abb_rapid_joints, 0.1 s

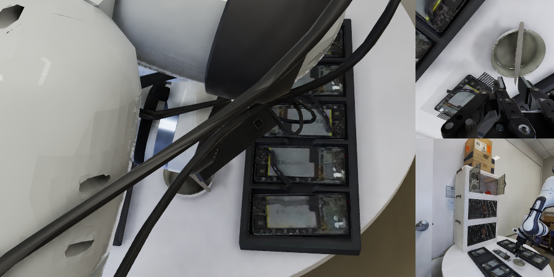R joints -36 40 23 -138 -10 182 -53, 497 -37 72, 19 19 -96, -69 72 1, 26. Camera 0 -207 864, 53 14 -83, 8 -99 -12
MoveAbsJ [-36.5,40.4,22.8,-138.1,-9.5,182.3,-53.2], vmax, fine, tool0;
g_MoveTo 26.1;

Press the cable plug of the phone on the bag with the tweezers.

MoveAbsJ [-39.7,42.7,23.3,-140.7,-13.2,185.4,-58.4], vmax, fine, tool0;
g_MoveTo 26.0;
